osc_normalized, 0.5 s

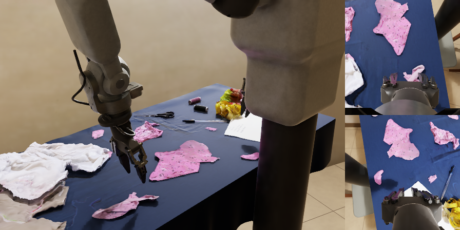R 256 -188 91, 9 37 -93, 97 -25 0, 23. L 243 283 62, -2 -25 -97, -100 8 1, 65. Camera -498 880 625, 66 -65 -39, -70 -71 0

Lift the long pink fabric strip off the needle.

[0.000, 0.000, 0.000, 0.000, 0.000, 0.000, 0.51, -0.065, 0.193, -0.100, -0.015, -0.005, -0.153, -0.48]
